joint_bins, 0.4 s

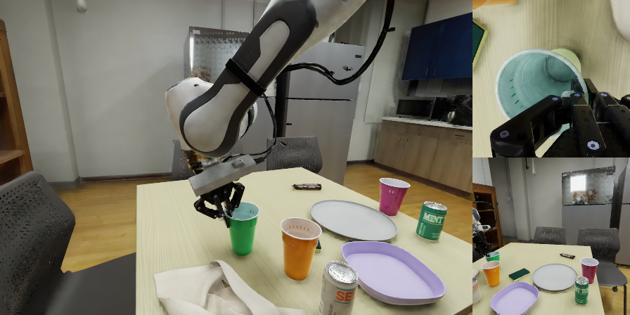R joints 24 42 5 -98 -25 127 44, 576 250 97, -1 -31 -95, 0 95 -31, 8. Camera 94 444 403, 88 -39 -26, -40 -92 3

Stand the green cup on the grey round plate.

132 128 124 131 125 119 130 23
